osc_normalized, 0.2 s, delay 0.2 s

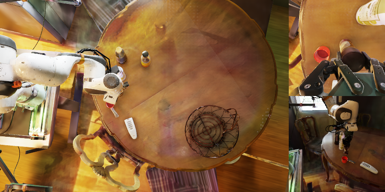R 505 61 113, -3 1 -100, 86 52 -2, 49. Camera 676 -109 1444, -1 12 -99, 100 9 0

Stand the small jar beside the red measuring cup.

[0.001, 0.000, -0.039, 0.008, 0.000, 0.006, 0.78]
